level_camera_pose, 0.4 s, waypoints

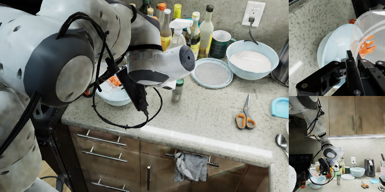R -75 743 736, -56 72 41, -51 -69 52, 7. Camera 899, 0 74 68, 100 0 0
R481686434444572541449431552007

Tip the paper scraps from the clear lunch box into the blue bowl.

R463683439422535551504420560000
